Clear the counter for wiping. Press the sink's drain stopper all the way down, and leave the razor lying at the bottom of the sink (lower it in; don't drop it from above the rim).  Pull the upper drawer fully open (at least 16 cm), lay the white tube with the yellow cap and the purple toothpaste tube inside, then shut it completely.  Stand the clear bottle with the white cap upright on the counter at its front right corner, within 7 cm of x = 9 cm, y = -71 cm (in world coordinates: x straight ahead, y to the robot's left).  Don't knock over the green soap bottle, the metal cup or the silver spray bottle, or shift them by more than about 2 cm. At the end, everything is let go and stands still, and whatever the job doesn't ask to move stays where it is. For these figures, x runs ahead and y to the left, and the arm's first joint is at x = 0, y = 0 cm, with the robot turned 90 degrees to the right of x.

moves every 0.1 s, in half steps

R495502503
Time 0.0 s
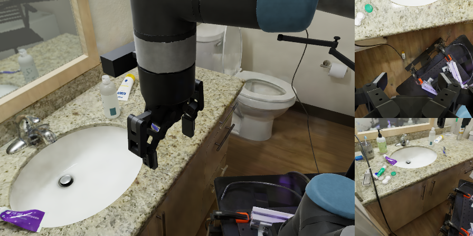C538 R494580331502600500564499577085

R478508511502496501500
R454516525503490503500
R429526537506484505500
R407538551508480506500
R390550563509476508500
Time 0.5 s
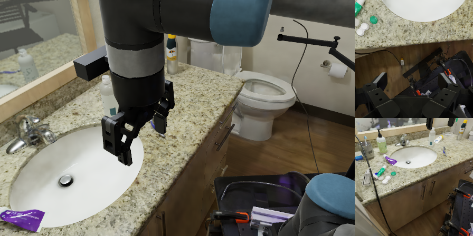C538 R480586339498600504556498583085

R377564570511472506500
R367576575512470507500
R362590581513466506500
R361602586515464507500
R364614585516464505500
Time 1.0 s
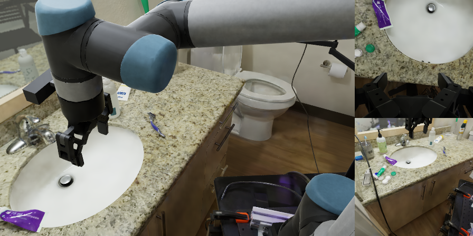C538 R449604357490599513533491594085

R368624584519464505500
R378634581519464505500
R389640577520464504500
R402644573520466504500
R417646567522468502500
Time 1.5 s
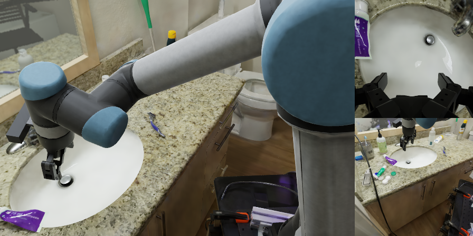C538 R422635374480595524507477597085

R431644560520468501500
R446638551518472499500
R458628543517474498500
R471614536517478498500
R479600529515480497500
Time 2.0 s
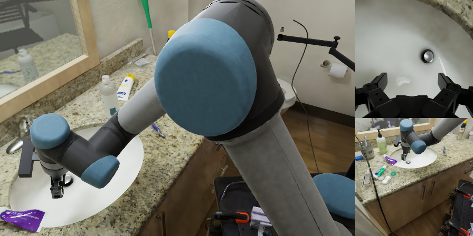C538 R410663385474591533486463592085

R488582524511484499500
R495562516508488499500
R500538510506494499500
R502520504
R503510500
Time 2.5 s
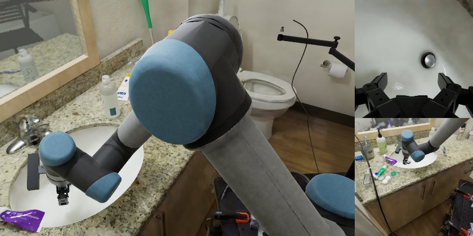C538 R409673388471589536480458589085

R503506497
R503506497
R503504500
R503504500
hold
hold
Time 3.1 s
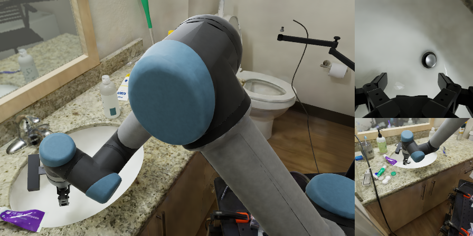C538 R409673388472589536480458589085

hold
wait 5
R495504506500500500460
R493506512500500500460
R489508517500500500460
R489506517500500500460
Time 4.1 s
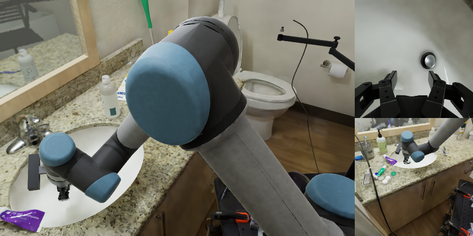C538 R408675389472589536480458589049

R488506518500500500460
R488506518500500500460
R486506520500500500466
R486506520500500500482
R488506521500500500495
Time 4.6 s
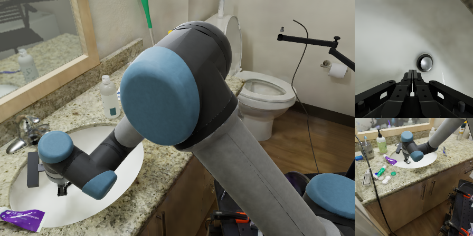C538 R406677393472589536480458589001

R489506520
R488506518
R488506518
R488506518
R488506518
